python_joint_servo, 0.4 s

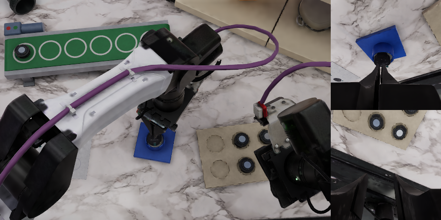R joints 32 64 49 -56 1 1, 172 -197 117, 28 17 -95, 52 -86 0, 43. L joints -43 126 105 -68 0 -12, 281 31 62, 0 0 -100, -52 -85 0, 0. Camera 23 18 853, 35 0 -94, 3 -100 1
right.servo_j([0.552, 1.110, 0.859, -0.980, 0.013, 0.010])
right.gripper.move(0.043)
left.servo_j([-0.755, 2.196, 1.827, -1.191, 0.009, -0.212])
left.gripper.move(0.000)

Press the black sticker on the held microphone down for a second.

right.gripper.move(0.044)
left.servo_j([-0.756, 2.228, 1.760, -1.113, 0.009, -0.221])
